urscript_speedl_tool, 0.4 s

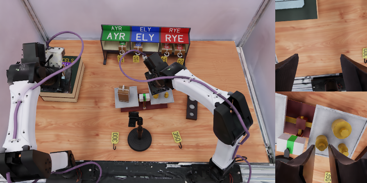R 81 839 495, -15 88 44, 94 -2 35, 25. L -305 718 437, 6 86 51, 99 1 -13, 74. Camera 965, 0 86 50, 100 0 0

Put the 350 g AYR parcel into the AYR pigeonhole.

speedl(in_tool([-0.005, 0.007, -0.055, -0.02, -0.07, -0.01]), a=5) # right
rq_move(181) # right
speedl(in_tool([0.000, 0.000, 0.000, 0.00, 0.00, 0.00]), a=5) # left
rq_move(49) # left
